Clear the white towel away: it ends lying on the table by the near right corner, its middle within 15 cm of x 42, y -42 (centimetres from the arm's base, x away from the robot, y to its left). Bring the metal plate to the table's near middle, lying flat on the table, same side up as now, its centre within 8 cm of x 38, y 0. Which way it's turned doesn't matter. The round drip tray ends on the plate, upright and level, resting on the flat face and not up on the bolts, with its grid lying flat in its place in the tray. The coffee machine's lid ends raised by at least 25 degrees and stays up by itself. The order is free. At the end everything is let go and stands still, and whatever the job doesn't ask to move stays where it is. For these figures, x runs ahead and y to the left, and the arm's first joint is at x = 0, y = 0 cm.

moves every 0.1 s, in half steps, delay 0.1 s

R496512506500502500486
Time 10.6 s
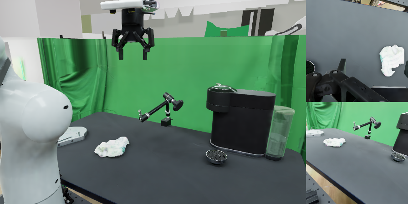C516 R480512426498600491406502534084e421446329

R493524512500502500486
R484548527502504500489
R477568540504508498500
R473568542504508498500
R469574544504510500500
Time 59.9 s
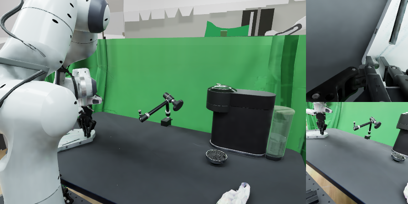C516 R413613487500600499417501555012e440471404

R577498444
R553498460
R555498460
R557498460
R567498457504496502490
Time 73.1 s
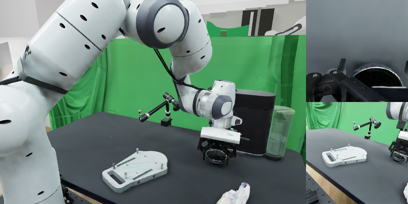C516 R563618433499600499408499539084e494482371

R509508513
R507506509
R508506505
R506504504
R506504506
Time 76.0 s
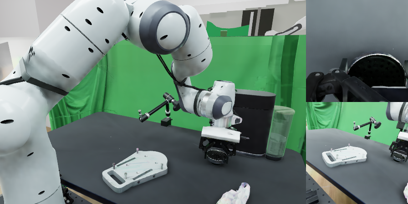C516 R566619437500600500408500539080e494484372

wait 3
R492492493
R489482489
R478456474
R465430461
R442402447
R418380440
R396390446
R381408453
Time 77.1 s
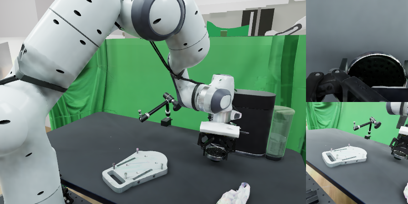C516 R563612433500600499408500539080e491478370

R376432462
R376454472
R379466481506502498490
R381474483506502498490
R405476485506502496490
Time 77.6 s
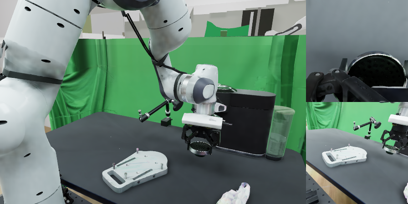C516 R543603428498600497407499538080e479464365

R407476487506502496490
R405476489506504494490
R396476490506504494490
R412476491506502494490
R409474489506502494490
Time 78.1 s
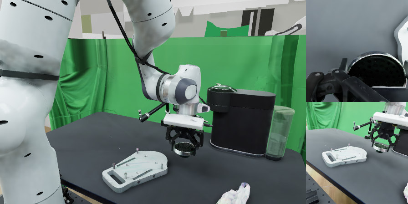C516 R528603427498600497407499538080e472459364

R407474487506502494490
R399476486506504494490
R415476487506504494490
R413476487504502494490
R411478485504502494490
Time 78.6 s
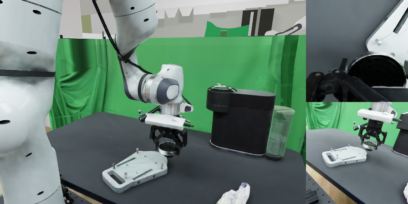C516 R512602427497600498407498538080e464454364

R403478487504502494490
R419480486504504494490
R421488484505504492490
R423498484507504492490
R421506484507502492490
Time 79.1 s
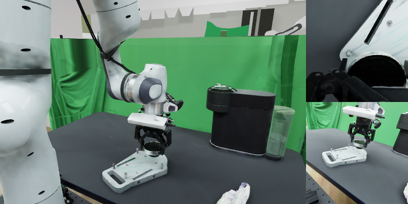C516 R496602426497600498407498538080e455451364

R439518485504502494490
R461524487504502494490
R481526489505502492490
R491530491506502494490
R492530493506502496490
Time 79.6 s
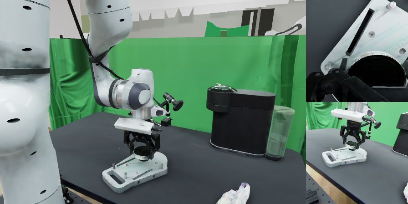C516 R486607425499600498407500538080e454451365

R492526497506502498490
R492522499
R492518501506500498490
R492518503506500498490
R494516506506500496490
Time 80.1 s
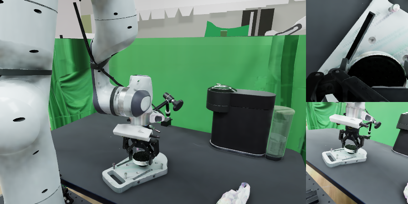C516 R485612423499600498408500538080e458453368

R496510506506500496490
R498504506506502498490
R496502504
R496502504
R496502504
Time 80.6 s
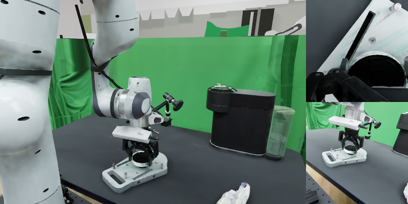C516 R485613424500600498408501538080e459454369

R496502504
R496502502
R496502500
R496502498
R496502498
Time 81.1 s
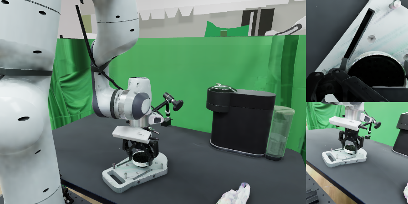C516 R485613425500600500408500539080e459454369

R496502496
R496502496
R496502496
R496500496
R496500496
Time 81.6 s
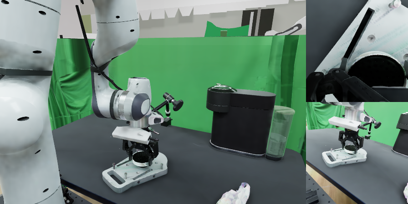C516 R485613425500600501408500539080e460454369

R496500496
R496500496498498500514
R496500496
R496500496
hold
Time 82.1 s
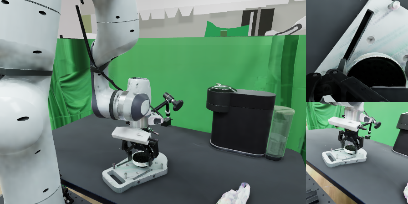C516 R484614424499600500408499539084e460454369

R506494506
R509492509
R509492509
R509492509
R508492507
R506494502
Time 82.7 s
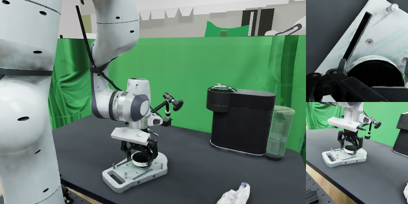C516 R484614424499600500408499539084e460454369

R504496500
R502496496
R502498496
R502498494
R500500494
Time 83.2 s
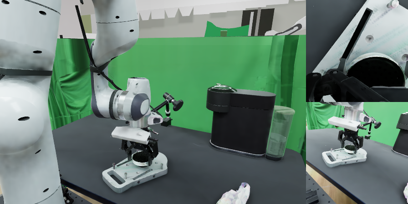C516 R485613425500600501408500539084e459454369

R500500494
R500500496
hold
hold
hold
